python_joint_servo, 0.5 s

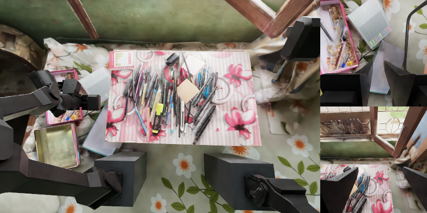R joints 0 70 74 -44 0 1, 353 -229 372, 76 1 -65, -1 -100 -2, 86. L joints 34 115 50 -13 4 33, 292 408 14, 22 5 -97, 1 -100 -5, 21. Camera 147 60 634, 21 3 -98, 1 -100 -3
right.servo_j([0.003, 1.225, 1.289, -0.773, -0.006, 0.017])
right.gripper.move(0.086)
left.servo_j([0.587, 2.011, 0.881, -0.226, 0.076, 0.576])
left.gripper.move(0.021)

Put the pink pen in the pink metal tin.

left.servo_j([0.101, 1.972, 0.989, -0.451, 0.034, 0.209])
left.gripper.move(0.022)
